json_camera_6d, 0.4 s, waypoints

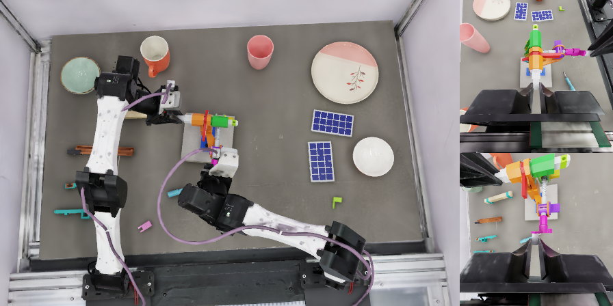R -57 63 1298, -11 -59 80, 96 15 24, 14. L -138 -97 1329, 85 22 48, -9 96 -28, 13. Camera 1441, 0 -26 -97
{"right": {"position": [-0.057, 0.063, 1.298], "rotation": [0.262, -0.791, -0.552, 0.959, 0.151, 0.239], "gripper": 0.014}, "left": {"position": [-0.138, -0.097, 1.329], "rotation": [0.524, -0.197, -0.829, -0.087, 0.956, -0.282], "gripper": 0.013}}

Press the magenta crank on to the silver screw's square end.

{"right": {"position": [-0.053, 0.060, 1.299], "rotation": [0.249, -0.785, -0.567, 0.965, 0.151, 0.216], "gripper": 0.000}, "left": {"position": [-0.138, -0.097, 1.329], "rotation": [0.524, -0.197, -0.829, -0.087, 0.955, -0.282], "gripper": 0.000}}
